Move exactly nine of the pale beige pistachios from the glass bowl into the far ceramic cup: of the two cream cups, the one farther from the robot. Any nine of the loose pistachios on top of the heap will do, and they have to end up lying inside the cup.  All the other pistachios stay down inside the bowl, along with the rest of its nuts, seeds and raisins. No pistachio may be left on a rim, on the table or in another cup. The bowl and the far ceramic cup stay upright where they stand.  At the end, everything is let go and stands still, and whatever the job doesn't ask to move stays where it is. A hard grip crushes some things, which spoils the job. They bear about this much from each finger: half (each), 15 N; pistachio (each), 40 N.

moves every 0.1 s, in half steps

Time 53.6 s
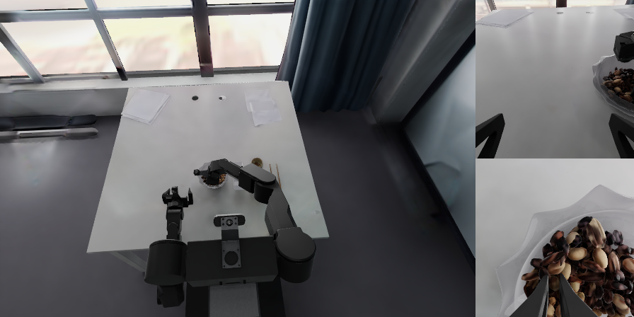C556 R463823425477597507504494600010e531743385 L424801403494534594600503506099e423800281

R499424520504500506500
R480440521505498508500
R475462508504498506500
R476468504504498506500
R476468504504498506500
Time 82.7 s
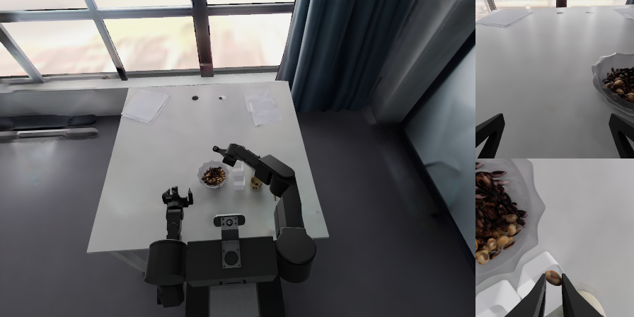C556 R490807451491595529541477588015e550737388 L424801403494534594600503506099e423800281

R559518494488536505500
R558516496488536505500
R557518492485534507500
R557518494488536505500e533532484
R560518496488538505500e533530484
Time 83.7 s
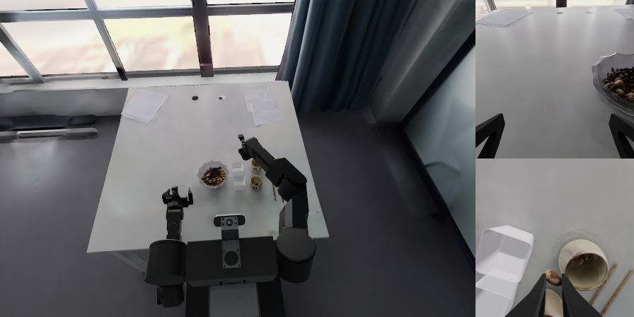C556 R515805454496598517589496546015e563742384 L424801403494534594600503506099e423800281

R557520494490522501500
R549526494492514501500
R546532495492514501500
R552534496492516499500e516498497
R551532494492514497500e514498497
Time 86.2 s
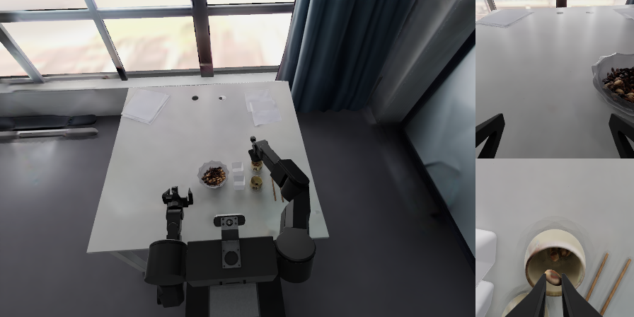C556 R527814455496599512594499533015e565742384 L424801403494534594600503506099e423800281

hold
hold
R500510502
R500522504
R496532502
R486538499
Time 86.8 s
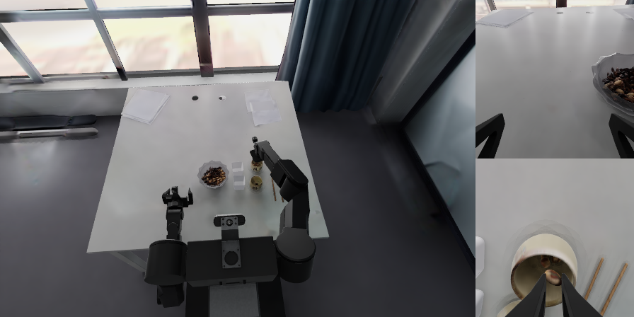C556 R529817457497599513595499533015e564743384 L424801403494534594600503506099e423800281

R480534495
R486528495
R492518497498500500514
R492510495498500500506
R488504495
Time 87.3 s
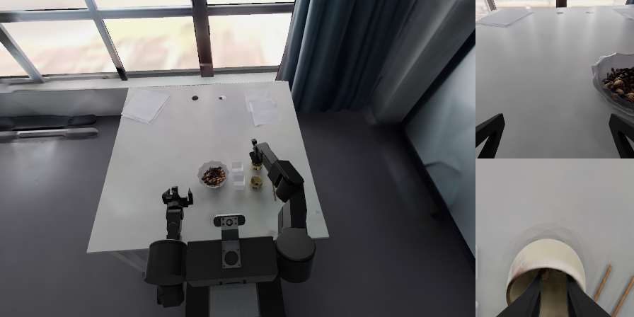C556 R529821457497599513595499532022e560744384 L424801403494534594600503506099e423800281

R486502495
R486504495
R486504497
R486502497
R492494503
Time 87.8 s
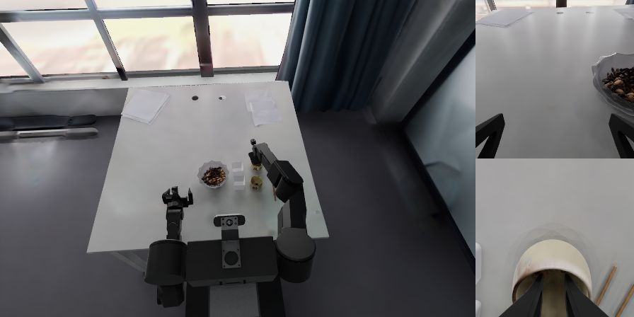C556 R527822456496599512594500533020e560744384 L424801403494534594600503506099e423800281

R501488510
R505468510
R505448508
R495422512
R493408516506500502500
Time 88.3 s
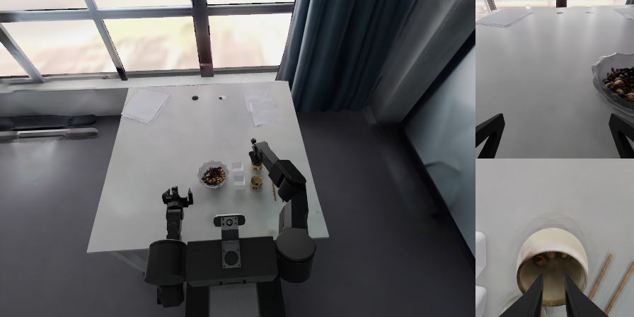C556 R529816454499600509595499531020e562743384 L424801403494534594600503506099e423800281

R466426505508500503500
R438450493510500503500
R423474482506500500500
R420488476504500500500
R412500469504498500500
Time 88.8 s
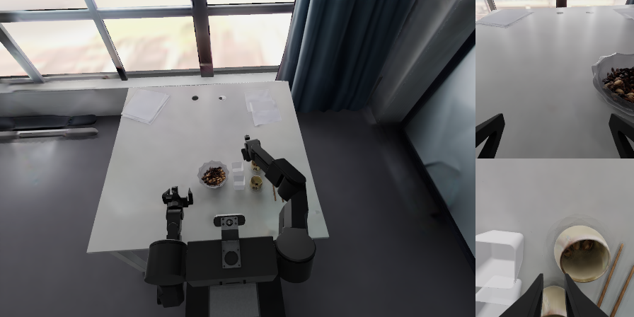C556 R516808452499599513597497525020e561742385 L424801403494534594600503506099e423800281

R418506466502500498500
R424506466502502498500
R424502470504502498500
R424502470504500498500
R422504468502502496500
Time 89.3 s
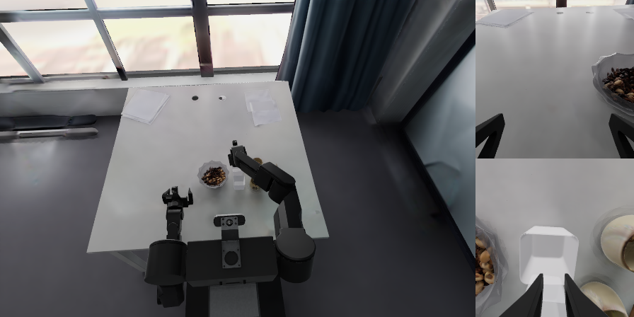C556 R499810444503599515598494520020e550746385 L424801403494534594600503506099e423800281

R424504468502502496500e442498504
R424504468502502498500e442496502
R434500475504502496500
R439498482504502498500
R463502489
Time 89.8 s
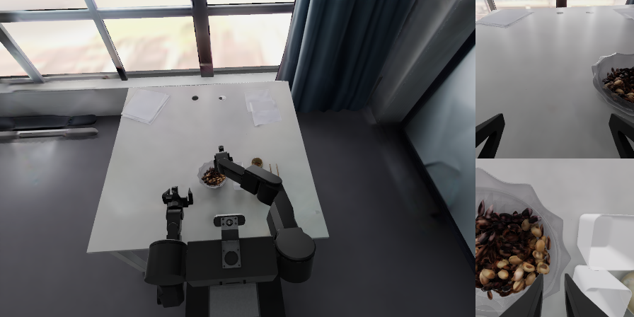C556 R481811436504599516598493518020e537747384 L424801403494534594600503506099e423800281

R478514494502502498500
R488524499502506496500
R484526495500506496500e464498495
R482516495e472492498
R496510506
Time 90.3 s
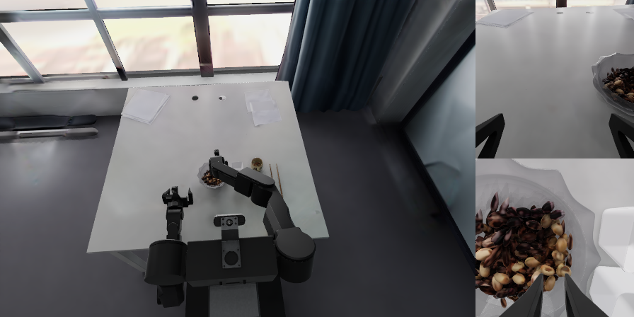C556 R476817434506598517598492516020e530748383 L424801403494534594600503506099e423800281

R507508513
R507510511
R502512506
R498516502
R500518500
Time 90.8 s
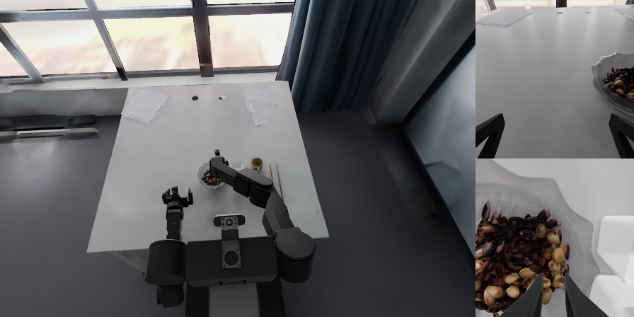C556 R477820436507598518598490515020e528748382 L424801403494534594600503506099e423800281

R500514500
R502506502
hold
hold
hold
R498510502
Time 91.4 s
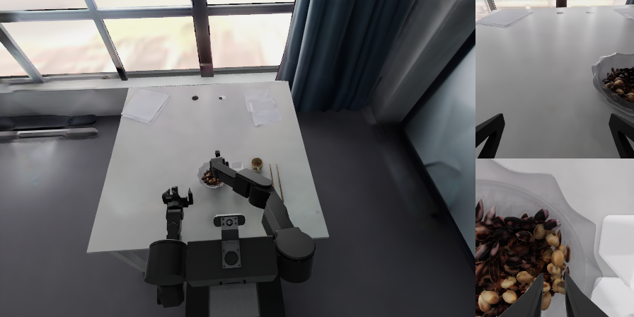C556 R477821436507598518598490515020e527749382 L424801403494534594600503506099e423800281

R498522502
R500526498
R504526498
R506514502
R506508500
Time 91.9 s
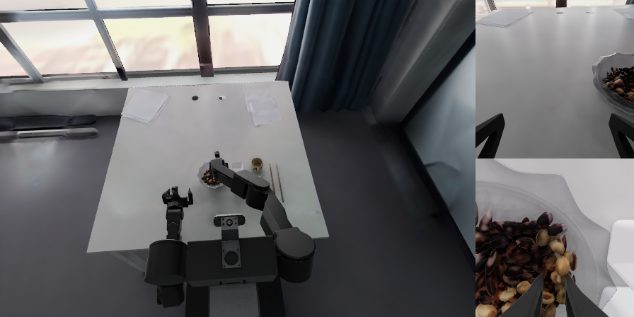C556 R476825437506598518598491515020e525750381 L424801403494534594600503506099e423800281

R508508499498502500495
R508508499498502500495
R508508499498502500492
R506508496498500500494
R506508496498500500495
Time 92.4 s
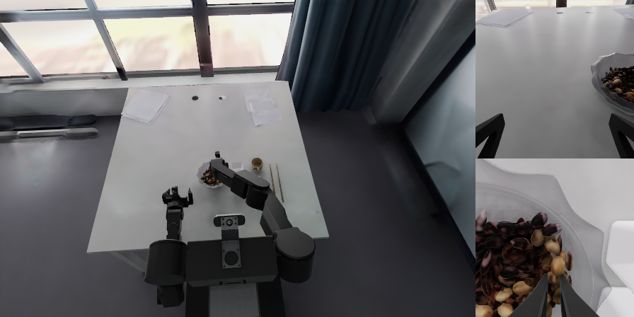C556 R476825437506598518598491515012e525749381 L424801403494534594600503506099e423800281

R506508496
R504508496
R504508496
R506508496
R506508496
R508496501
R510484503
R512452507
R515422513
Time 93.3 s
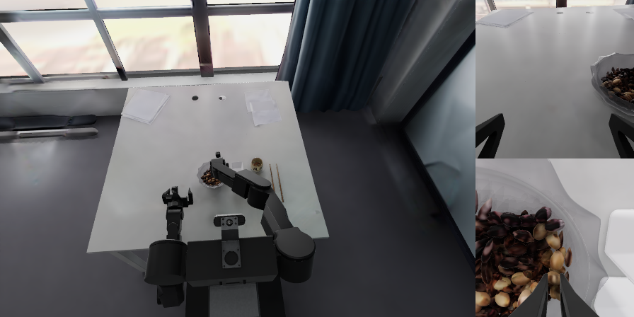C556 R478822435507599514599491513011e526749381 L424801403494534594600503506099e423800281

R508432523506498500500
R498456522508496501500
R499484508
R500488506
R500490506
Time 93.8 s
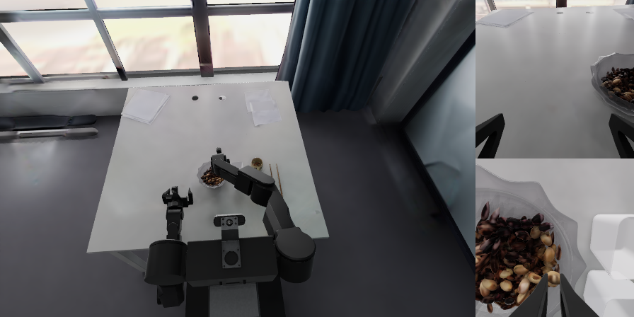C556 R478816437506599515599492514011e530746383 L424801403494534594600503506099e423800281

R500490506
R501490508
R501490508
R502490506
R502494504
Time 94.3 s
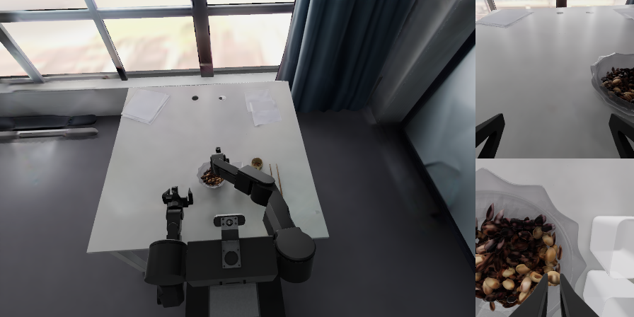C556 R478815437506598516599491515011e530746384 L424801403494534594600503506099e423800281

hold
R506500502
R504500502
R504500502
hold
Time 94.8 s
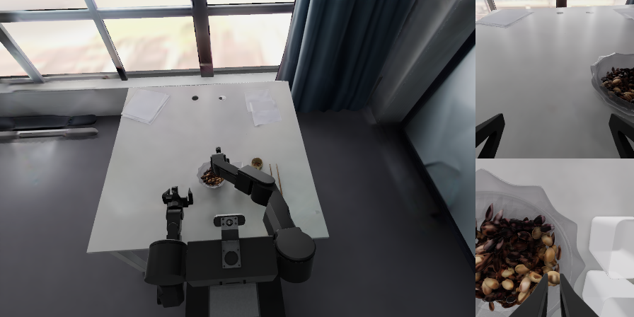C556 R478815437506598517599491514011e531745384 L424801403494534594600503506099e423800281

hold
R522490508
R543482515500496500500
R560476524500494502500
R565478523500494502500
R557482518498494504500
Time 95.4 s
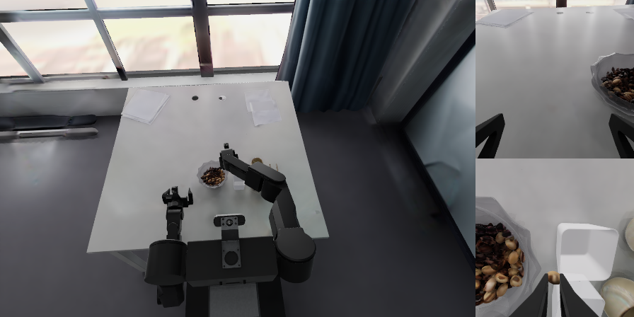C556 R491811442506598517598491518011e543743386 L424801403494534594600503506099e423800281

R551486516496492506500
R555488518497492508500
R559490518497494508500
R563492521495494508500
R559490520497494508500
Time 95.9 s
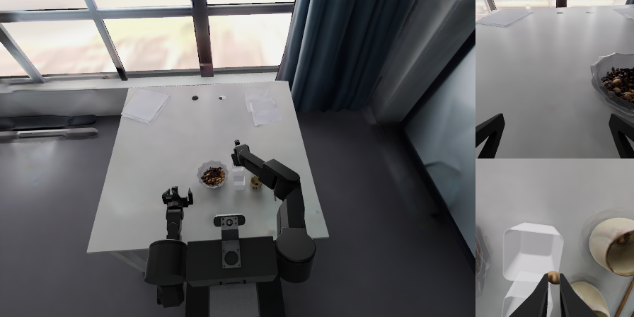C556 R507810446502599514596495528011e557741386 L424801403494534594600503506099e423800281

R559490522498496506500
R563492523498496506500e540478499
R560492524498498506500e536478501
R568494525498498500500
R547502513
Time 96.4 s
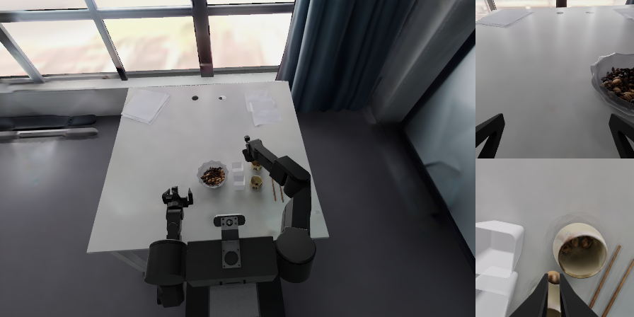C556 R520807451497599513594498533011e566737385 L424801403494534594600503506099e423800281

R537510511
R527512512
R531512512
R527510508498504502500
R518514505
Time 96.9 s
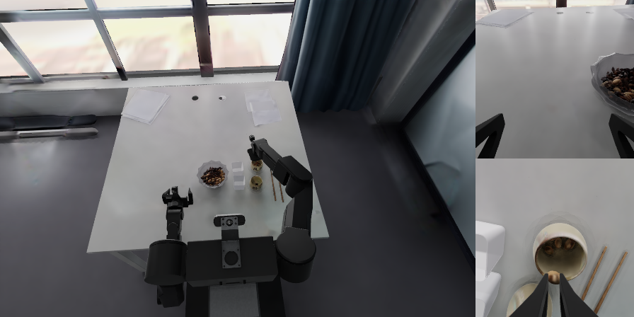C556 R526809454497599512594498534011e568737385 L424801403494534594600503506099e423800281

R510518505
R504520502
R500524500
R492526495
R490528495
